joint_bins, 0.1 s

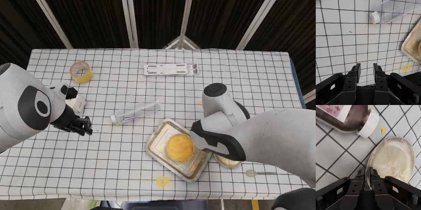R joints 5 20 3 -137 -24 137 23, 420 -233 24, -24 -29 -92, -59 -71 38, 7. L joints 17 -11 -2 -150 -20 123 -21, 365 290 172, -14 -32 -94, 9 -95 31, 26. Camera 216 21 858, 37 2 -93, 9 -100 1

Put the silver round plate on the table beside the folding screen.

127 128 128 129 128 128 127 0 128 128 128 128 128 128 128 77
